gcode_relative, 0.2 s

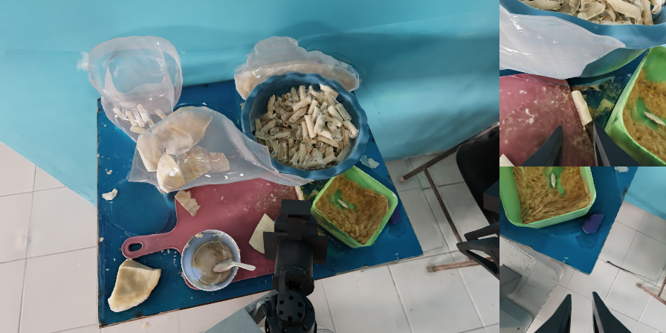R 345 -273 143, 33 21 -92, 55 -84 0, 18. L 434 -46 37, 86 -22 -47, -15 -97 18, 25. Camera 287 66 581, 40 -4 -91, -4 -100 3

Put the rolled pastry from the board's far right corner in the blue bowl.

T1 G91 G1 X0.0 Y0.0 Z0.0 A0.0 B0.0 C0.0 S17.7
T2 G91 G1 X5.5 Y-0.7 Z-1.7 A0.0 B-0.4 C0.2 S25.6
